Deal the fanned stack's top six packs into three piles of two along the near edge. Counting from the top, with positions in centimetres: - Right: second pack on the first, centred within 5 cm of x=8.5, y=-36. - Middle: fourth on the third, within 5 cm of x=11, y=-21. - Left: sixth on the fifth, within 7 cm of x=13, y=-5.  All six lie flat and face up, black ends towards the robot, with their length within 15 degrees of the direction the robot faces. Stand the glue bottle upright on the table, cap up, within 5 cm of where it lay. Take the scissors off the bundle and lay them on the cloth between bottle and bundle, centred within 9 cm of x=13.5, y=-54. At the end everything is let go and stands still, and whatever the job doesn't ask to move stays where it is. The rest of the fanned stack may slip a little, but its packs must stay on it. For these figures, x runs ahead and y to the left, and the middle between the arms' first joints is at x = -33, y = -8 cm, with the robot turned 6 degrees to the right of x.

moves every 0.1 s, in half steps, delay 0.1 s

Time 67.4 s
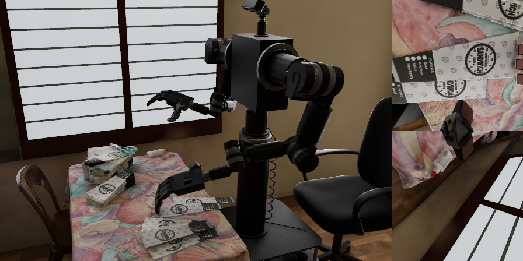C520 R456677810413538469467500594117e556669849 L485724651460531586556434550117e611665650

L504500501
L505500504
L505500504
L504500501
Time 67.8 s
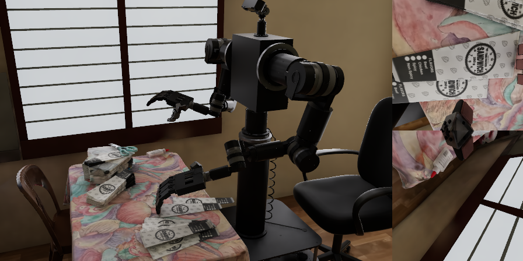C520 R456677810413538469467500594117e556669849 L486724651460531586556434549117e612665651

L504500501
L506500502
L506500502
hold
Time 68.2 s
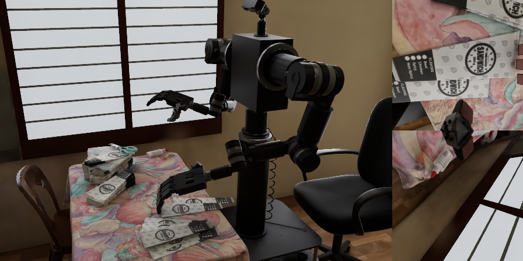C520 R456677810413538469467500594117e556669849 L487724652460531586556434549117e613665651

hold
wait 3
L511502506
L521502512
L525502513
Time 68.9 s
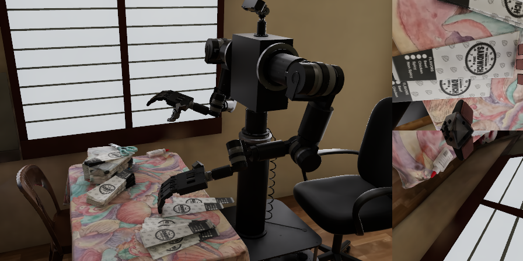C520 R456677810413538469467500594117e556669849 L489724653460531586556434550117e615665652

L518500508
L518500508
L523500512
L527502514
